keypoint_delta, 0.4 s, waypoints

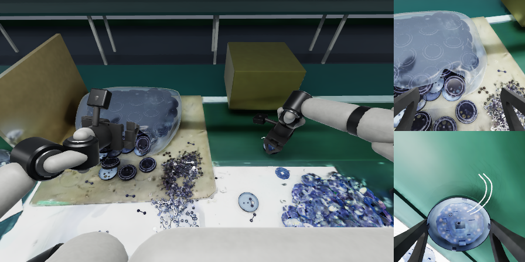R 292 585 481, -8 100 6, 65 0 76, 64. L -213 385 391, 18 50 85, 98 0 -20, 89. Base. Camera 622, 0 72 69, 100 0 0

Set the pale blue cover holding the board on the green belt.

R511513514508500512492499494 L500500500501500500501500500 B500500500
